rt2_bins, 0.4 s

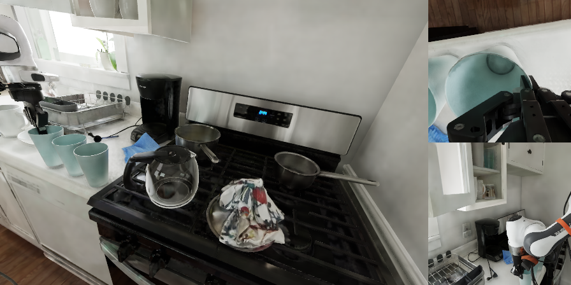R 363 209 114, -2 -15 -99, 0 99 -15, 3. Camera 149 -575 423, 81 40 -44, 49 -87 11

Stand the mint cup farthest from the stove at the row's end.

0 128 128 126 128 128 128 255
